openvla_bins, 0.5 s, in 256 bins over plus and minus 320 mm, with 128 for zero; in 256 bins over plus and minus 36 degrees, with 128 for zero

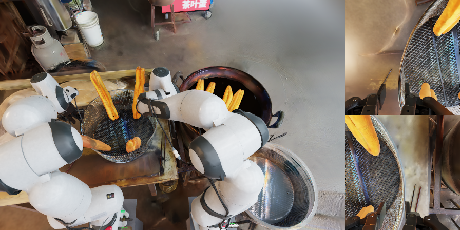R -97 -6 1126, -14 49 86, 98 -6 20, 35. L -520 34 1104, 5 52 85, 99 -16 4, 35. Camera 1182, 2 -53 -85

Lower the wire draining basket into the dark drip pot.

128 128 128 128 128 128 99 128 128 128 128 128 128 99
